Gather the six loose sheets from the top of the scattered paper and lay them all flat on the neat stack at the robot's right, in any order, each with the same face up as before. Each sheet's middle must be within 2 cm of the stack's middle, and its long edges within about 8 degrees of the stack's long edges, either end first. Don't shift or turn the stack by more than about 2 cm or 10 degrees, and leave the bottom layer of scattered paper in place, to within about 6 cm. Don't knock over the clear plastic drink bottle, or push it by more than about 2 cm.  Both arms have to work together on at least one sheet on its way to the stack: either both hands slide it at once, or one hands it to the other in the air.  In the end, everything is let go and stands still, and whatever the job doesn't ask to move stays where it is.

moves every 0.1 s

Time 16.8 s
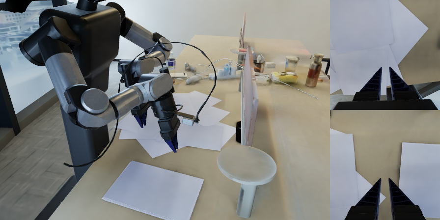C528 R515661463533594491471500404023e448594425 L476665511515599493459500409023e495592573

R527506555499498500500 L497500502
R525508551499498501500
R524509546500498500500
R519507532 Le506491495
R512506522499498500500 Le508489495
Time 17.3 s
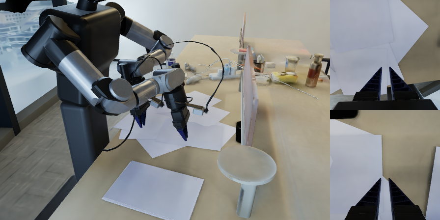C528 R526665486533594492475500403023e461594445 L476665511516599493459500409023e497589572

R506503509
R502501502
hold
hold
hold
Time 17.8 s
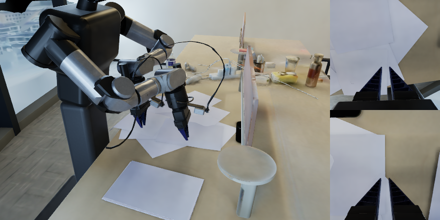C528 R527666487533594492476500403023e462594448 L476665511516598493458500409023e497589572

hold
hold
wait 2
R501511501500501500500 L500512500
R502523503 L500524499
R499523504 L499523501
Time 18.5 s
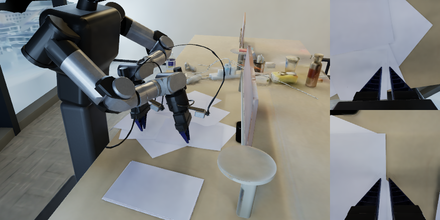C528 R528670488534594491475500403023e461595450 L476670511516598492458499409023e497590572

R498517502500501501500 L499516501
R499511501 L500511500
R498508502e503496500 L500508500
R499504501500501500477e504495498 L500505500501500500477
R499502500500500501477 L500502500500500500477
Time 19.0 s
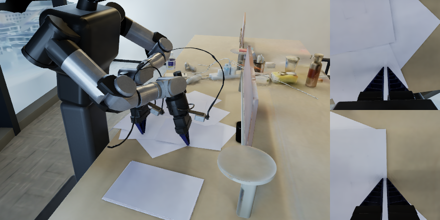C528 R528675489534594491474500403010e462594451 L476675511516598492458500409010e495592572

R497503499500500501489 L500501501500500500489
R497502500500500501492 L501501502501500500492
R497502500500501501492 L500501501501500500492
R497502500500501501492 L500501501500500500492
R497490498 L500489499
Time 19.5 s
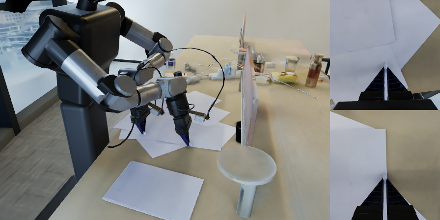C528 R528675488533594491474500403008e462594451 L476675511516599493458500409008e495592572

R497478497 L499476498
R502481499 L500481495
R502492502 L501494497
R500498501
hold
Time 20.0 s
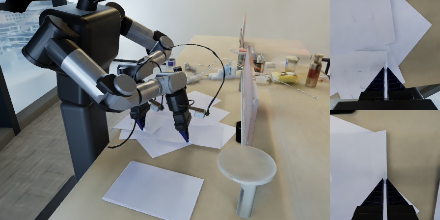C528 R527670487532594491474499403008e463593449 L476669510515599493458500409008e497590571

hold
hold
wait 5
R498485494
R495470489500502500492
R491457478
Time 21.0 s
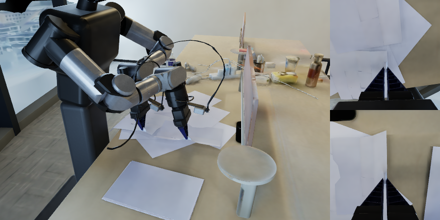C528 R526664485532594490472499404008e463591445 L476669510516598493458500409008e497590571

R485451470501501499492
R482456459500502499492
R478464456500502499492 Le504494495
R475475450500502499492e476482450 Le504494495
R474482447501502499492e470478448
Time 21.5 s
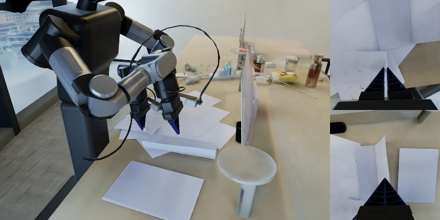C528 R515643463532594489468500405000e455584422 L476669510516598492458500409008e498588570

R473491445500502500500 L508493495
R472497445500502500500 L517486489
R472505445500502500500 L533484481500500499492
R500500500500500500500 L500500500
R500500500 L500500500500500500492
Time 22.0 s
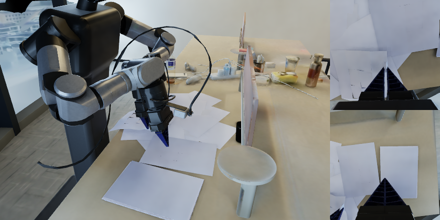C528 R504642440530594487464498407000e440578406 L483665506517598492459500409008e500585569

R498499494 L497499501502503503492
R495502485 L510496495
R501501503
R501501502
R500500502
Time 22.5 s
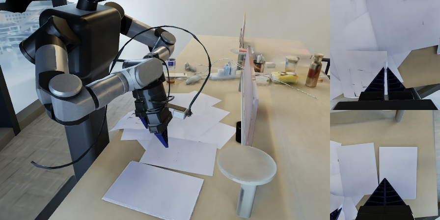C528 R504641439531594488466499406000e437577404 L482665507515599493456500410008e500585568

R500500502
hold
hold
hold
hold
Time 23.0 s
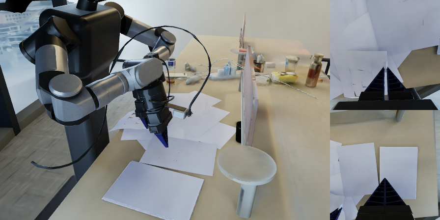C528 R504641439531594488466499406000e438578405 L482665506515599493456500410008e500584568

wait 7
R510507502500500500524
R519514503500499499524
R528523503500499499516
R534528503499498500500
R538531504
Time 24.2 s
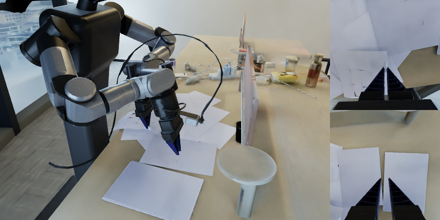C528 R517652442533594490469500405023e445582411 L482665506515599493456500410008e500584568

R541533503500499500500
R539531503
R537527501499499501500
R528519501
R520513498499499500500
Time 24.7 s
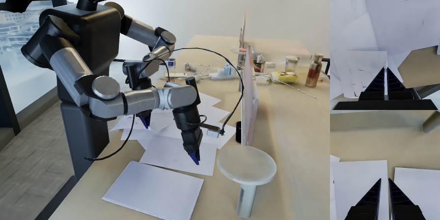C528 R535665445533594491473501404023e456586424 L482665506515599493456500410008e500584568

R510506497
R502501498
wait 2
R500500498
R500500498
R500500498
hold
R499512497
R499524496
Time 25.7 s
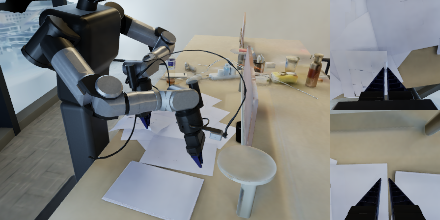C528 R537668444534594491473500404023e457586427 L482665506515599493456500410008e500584568

R498524498
R499517498
R500511499
R499509500
R500504501500500500477
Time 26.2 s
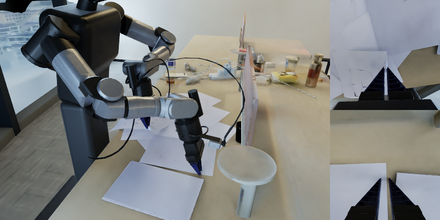C528 R536675443533594491473500404017e457589429 L482665506515599493456500410008e500584568

R500502500500500500477
R498502499500500500489
R498502500500500500492
R499502500500500500492
R499502500500500500492
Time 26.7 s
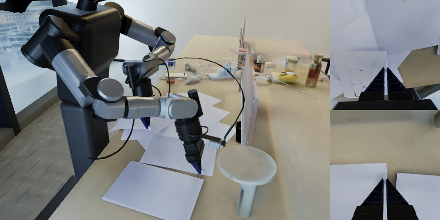C528 R536675443534594491473500404008e457589429 L482665506515599493456500410008e500584568

R499489499
R498477497
R501481498
R503492501
R501498501
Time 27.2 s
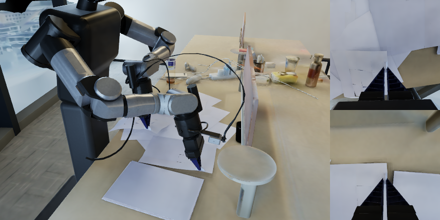C528 R535670442533594491473500404008e456587426 L482665506515599493456500410008e500584568

R501498501
R501498501
R501498501
R502499500
R501499500
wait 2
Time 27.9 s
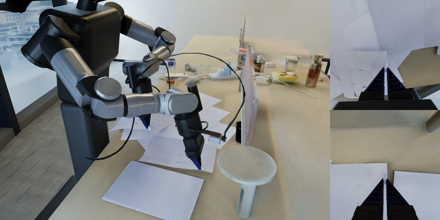C528 R536670443533594491473500404008e456587426 L482665506515599493456500410008e500584568

hold
hold
R500484498
R499468497500502500492
R497450491500503499492
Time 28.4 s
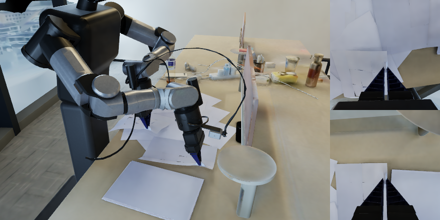C528 R535663441533594490471500404008e456585424 L482665506515599493456500410008e500584568

R493442486500502500492
R487446471500502499492
R482455463500502499492
R474478452500503500492e469493471 L510494494
R472494449e463499474 L520487488
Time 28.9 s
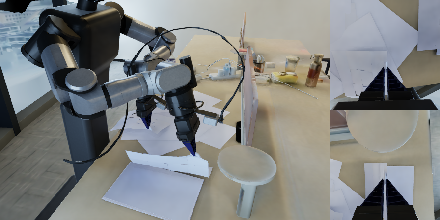C528 R525640423533594489467501406008e446576409 L484663505514599494456501410008e501583567

R468514447500503501492 L537488477
R472523449500504500492 L546494472
R473535455 L554504469
R476541456 L557512468499498499492
R478547464 L556519470e492508471
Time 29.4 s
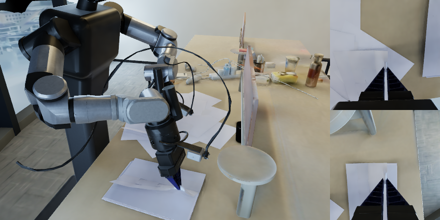C528 R512656399533594488464501407008e430578401 L508664489515599492455500411008e501579557

R481548468 L554523472e487510464
R487540479 L538522480
R490530487e496516507 L528517488
R495520493e498513507 L518512493
R497515496 L513509496
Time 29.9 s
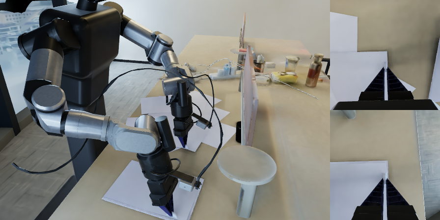C528 R507671390532594488463501407008e426584403 L524673481515599493456500410008e496582543

R499507498500501500516 L506505498500500499516
R499504500500500500516 L502501499500500499516
R500502500500500500512 L500500500500500500512
hold
hold
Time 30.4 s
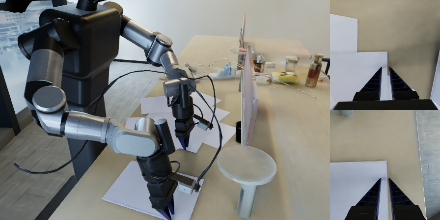C528 R507673390532594488463501407023e426585404 L525674480515599493457500410023e496582543

hold
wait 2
R499491510 L500490510500496499500
R499481520 L499479519500492497500
R499476536499500500500 L498476535499492497500
R498477547 L494476545499493498500
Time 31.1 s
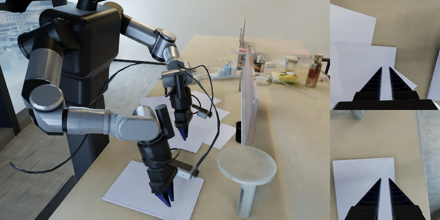C528 R507667397532594486460500408023e425583403 L525667488519598493466500406023e500580553

R497482560500499500500 L494481558500492497500
R497486564 L492485560499492497500
R498490569501499500500 L491492565500492498500e493501565
R498493567e515524522 L492494565500492497500e486501563
R497497568500500499500e518527528 L491499566499491498500
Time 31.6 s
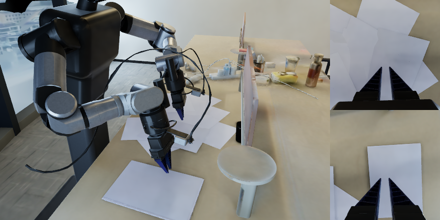C528 R505660433531594486459500409023e431591411 L523660525526596497484501401023e499578588

R497499568 L492501566499491498500
R497501568 L492504566499491498500
R497502567501500500500 L492506565500491497500
R496504566 L492508561500490497500e469488544
R496506565 L492510555499491498500e469489537
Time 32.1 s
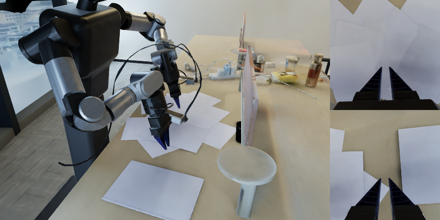C528 R504661468532594486457501410023e443601429 L521663558532595501502500400023e487570614

R497509559500500501500e524506540 L494510541499490498500
R497510554e523502537 L495508530500490498500
R498509538499501500500 L497504513500495499500
R498507527 L498501505
R498504511e509496508 L500500500
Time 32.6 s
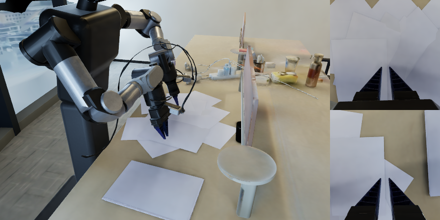C528 R503665489532594486456501410023e450604444 L520665568534594504512500401023e481568621

R499501502e507495500
R501500497
hold
hold
R500512501 L500512501
R500524503 L500523501
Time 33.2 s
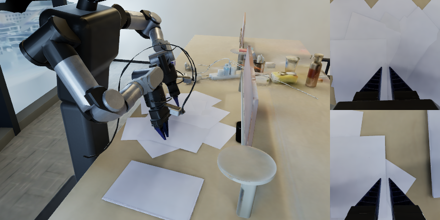C528 R504669490532594486456501410023e452603444 L520668568534594504512500401023e481570620

R498523502 L497523501
R498516501e505496501 L498517501
R500511501e508494499 L499511501
R501507498 L499508501
R500504499499501501476 L500504500500500500477
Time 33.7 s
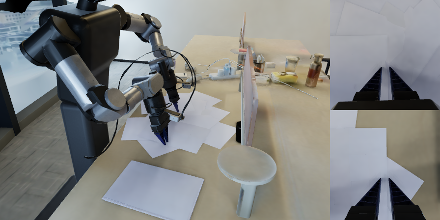C528 R503675491532594486457501410023e452602445 L520675568534594504512500401023e480574619

R499503499499501501476 L499502500500500500477
R498503499500500501488 L498502500500500501489
R498502500500500500492 L498502501500500501492
R498502500500500500492 L498501501500500501492
R498502500500500500492 L498501501500500500492
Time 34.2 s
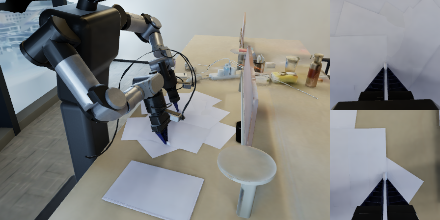C528 R504675491532594485456500410008e453602445 L520675568534594504512500401009e480574619

R498490498 L498489499
R497478497 L498477498
R500482498 L502481496
R501494500e505494496 L503493496
Re504495497 L501498498
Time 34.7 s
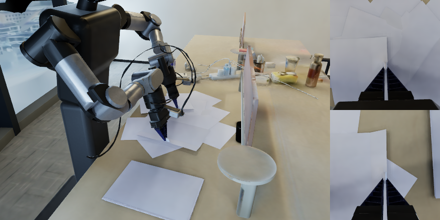C528 R503669490531594485456500410008e454600443 L519670568534594504512500401008e481571620

L502498499
L502498499
L502498499
L501499498
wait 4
R499484494
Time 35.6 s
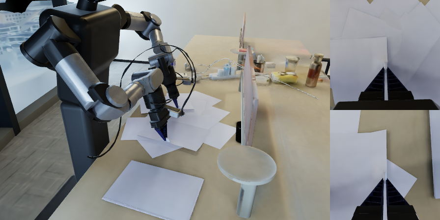C528 R502668490531594485456500410008e455599441 L519669567534594504512500401008e481571620

R497467487500499500492
R497453473500498499492
R494447463501497500492e503470457
R492454450e495465447 L500494490500504500492
R492461443499498498492 L500488479500509500492
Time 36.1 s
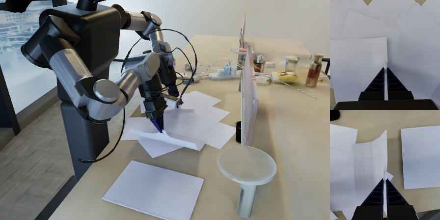C528 R498647471531594486459500409008e452587423 L519668564534594503508500400008e482572618

R488475438 L499485464500511500492
R487485436500498499492 L498485456500510500492
R486497434e449464450 L497489446499510501492
R487504433500499500492e445462459 L498493443500510500492
R486513433 L499497442500510500492e516529457
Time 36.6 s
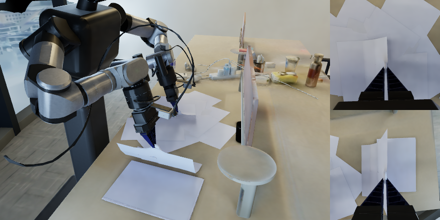C528 R492643437532594488463501407008e429571399 L518662538534594496489500401008e491579604

R486520434500499500492 L499500442500510500492e512528455
R485529436 L499504442500509500492
R486535437 L499507443501510500492
R487542446e477505500 L499511445501510500492
R488547453e484516503 L500513445501509499492
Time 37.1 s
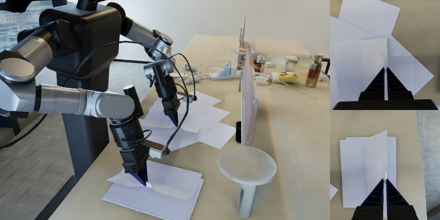C528 R486657409533594488464501407008e411564394 L517664510532594490472499404008e496589581

R492540470 L500516447500509500492
R494530479 L499518449500510500492e492513455
R497521490 L500517464501508500492e491511466
R497516493 L499514475501506501492
R499509497500500500516 L502510486
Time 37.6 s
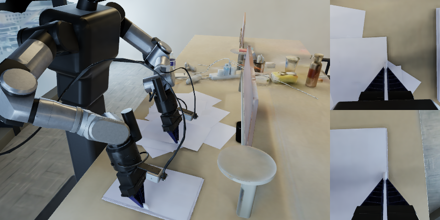C528 R484672399532594488463501407010e409570395 L516672486530594485456500410008e493594560

R499504498500500500516 L500508490
R500502500499500500512 L501505496500500500516
L501503500500500500516
L501502502500500500512
L501502502
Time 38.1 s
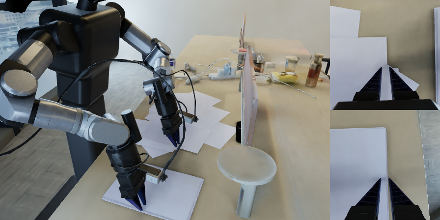C528 R484672399533594487463500407023e409571395 L516673484530594485456499410023e493594558

L500502502
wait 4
R502490508 L500490508500498500500
R504480517500501500500 L499480516500497500500
R509475531 L496475528500497500500
R511476542500501499500 L494475539500497500500
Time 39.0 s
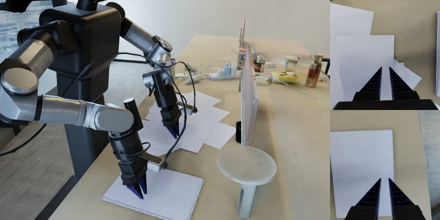C528 R485667406531594486461499408023e411570395 L516667492531594486460500409023e495593564

R514481555 L493480550500497500500
R515484559 L492485554499497500500
R514489562501500500500 L491491557499497500500e489496557
R514492562e532537525 L491493557500497500500e484494556
R514496562e534538531 L491498558500497501500
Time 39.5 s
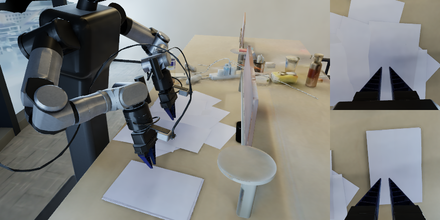C528 R491660435531594486459499409023e424584403 L513661521532594489466501406023e492589592

R513498562501500499500 L493500558499497501500
R513500560 L492503559500497500500
R513503560500501500500 L491506558500497500500
R513505559 L492509553500497501500
R513507559 L494510549500496501500e471477533
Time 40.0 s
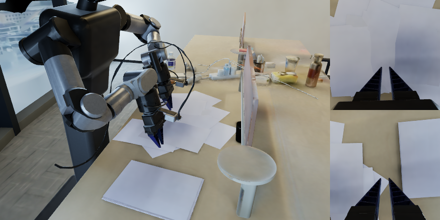C528 R499661470532594486458501409023e444598425 L510664554533594490472500404023e479575619

R512509553500501500500e531505542 L495508536500496500500e477486522
R510510548e527500539 L495507526500496500500
R508508535 L497503511
R506507525500501500500 L499501503
R504504510
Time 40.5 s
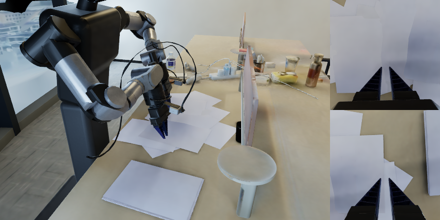C528 R503665490531594486456501410023e454600442 L509666563533594492475500403023e473571625

R501501503e506495501
Re505495498
R501500498
hold
hold
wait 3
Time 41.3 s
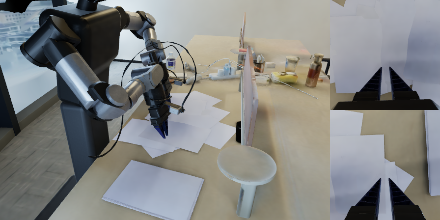C528 R503665490531594485456501410023e455599442 L509666562533594491476500403023e473571625

R502512502 L501511500500500500511
R505523503 L501522499500500500511
R502523502 L498522500501500501506
R501517500 L498516500
R501511501e505495501 L499510500
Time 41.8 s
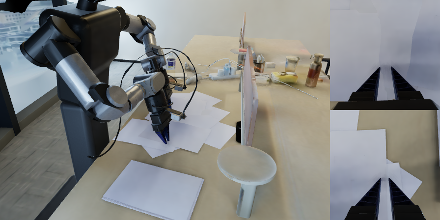C528 R504673491531594486456501410023e455600444 L509674562533594492476500403034e472577623

R500508500e507494500 L499508501
R501503498499500500476 L499505501500501500466
R500502498499500500476 L498502501500501500466
R499502498499500501489 L497501500499500501480
R499502499499500501492 L497501500500500501492
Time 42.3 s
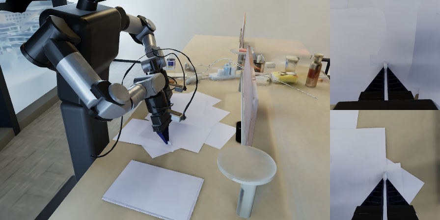C528 R505675491531594486456501410008e456598443 L509675562533594491475500403008e472577623

R499501499500501500492 L498501500500500501492
R499501499500501500492 L498501500500500500492
R498489497 L498489499
R498477496 L498477497
R502482499 L502481496
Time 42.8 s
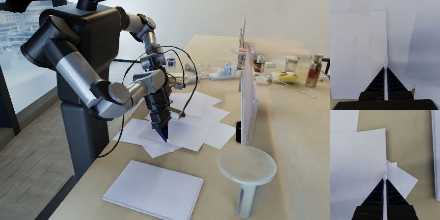C528 R504671490530594485456500410008e457597442 L508671562533594492476500403008e472575624

R502493501 L503493497
hold
hold
hold
hold
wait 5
